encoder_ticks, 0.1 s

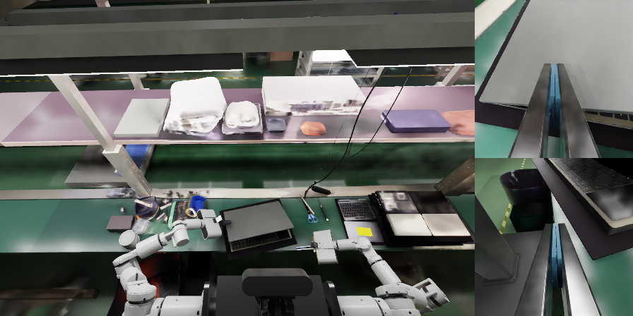R joints -91 43 73 -94 110 69 -91, 311 -233 37, 5 89 -45, 100 -6 0, 0. L joints -115 -54 153 -115 -42 42 6, 445 154 87, 30 -72 -62, -93 -38 0, 0. Camera -42 73 1251, 64 2 -77, 0 -100 -3
1018,2539,2881,981,3305,2839,1008,0,744,1429,3784,745,1567,2521,2116,0

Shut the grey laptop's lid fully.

1024,2534,2878,995,3313,2864,988,0,738,1432,3816,746,1601,2518,2083,0
